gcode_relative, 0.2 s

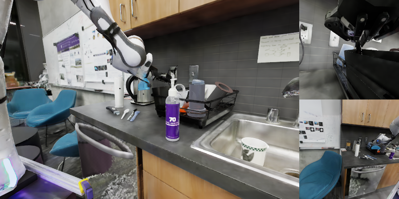R 621 -380 178, 58 -72 -38, -74 -66 13, 13. Camera -172 -570 240, 90 38 -19, 38 -92 -3

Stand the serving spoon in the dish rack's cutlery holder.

G91 G1 X0.0 Y0.0 Z0.3 A0.0 B0.0 C0.0 S34.2
